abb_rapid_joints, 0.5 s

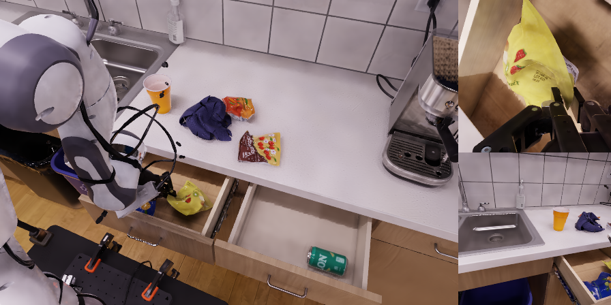R joints -17 17 20 -152 -107 147 63, 405 -21 113, 35 -43 -83, -53 64 -55, 15. Camera 3 -385 942, 59 24 -77, 38 -92 0
MoveAbsJ [-17.2,17.0,19.9,-152.0,-107.5,147.0,63.0], vmax, fine, tool0;
g_MoveTo 15.4;

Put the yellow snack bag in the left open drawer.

MoveAbsJ [-17.2,19.8,19.4,-151.3,-109.5,145.3,64.7], vmax, fine, tool0;
g_MoveTo 14.7;
